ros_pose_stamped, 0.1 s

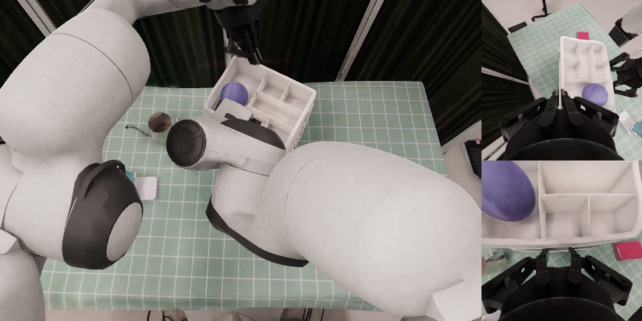R 500 -63 147, 38 -24 -89, -52 -85 1, 42. L 676 -94 260, -19 -37 -91, -87 50 -2, 5. Camera 175 -64 878, 37 0 -93, 1 -100 0
right_pose: {position: {x: 0.5000, y: -0.0628, z: 0.1469}, orientation: {x: 0.936, y: -0.264, z: 0.221, w: 0.067}}
right_gripper: {position: 0.0422}
left_pose: {position: {x: 0.6757, y: -0.0942, z: 0.2604}, orientation: {x: 0.489, y: -0.846, z: 0.116, w: 0.181}}
left_gripper: {position: 0.0050}

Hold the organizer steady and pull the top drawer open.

right_pose: {position: {x: 0.5070, y: -0.0631, z: 0.1477}, orientation: {x: 0.940, y: -0.249, z: 0.226, w: 0.061}}
right_gripper: {position: 0.0424}
left_pose: {position: {x: 0.6731, y: -0.0926, z: 0.2464}, orientation: {x: 0.487, y: -0.846, z: 0.105, w: 0.190}}
left_gripper: {position: 0.0000}
